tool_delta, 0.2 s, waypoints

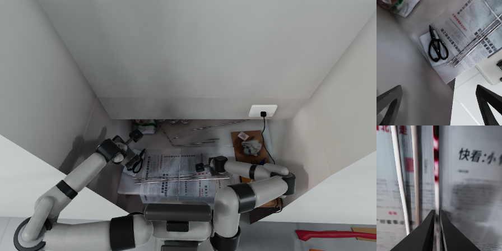R 127 1223 397, 0 100 -4, -11 4 99, 7. L -283 896 377, 1 95 31, 73 21 -66, 89. Camera 1241, -2 87 50, 100 2 0

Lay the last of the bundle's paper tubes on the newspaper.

R499497500501500501511
